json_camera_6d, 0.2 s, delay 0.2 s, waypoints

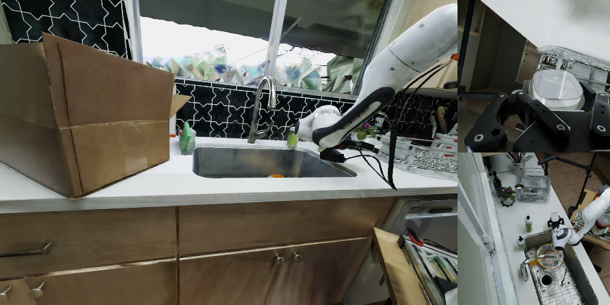R 636 -9 713, 95 31 1, 2 -9 100, 73. Camera 510, 10 -94 -33
{"arm": {"position": [0.636, -0.009, 0.713], "rotation": [-0.307, 0.947, 0.091, 0.021, -0.088, 0.996], "gripper": 0.073}}

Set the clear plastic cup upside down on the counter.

{"arm": {"position": [0.667, 0.037, 0.727], "rotation": [-0.305, 0.911, 0.279, 0.049, -0.277, 0.960], "gripper": 0.073}}
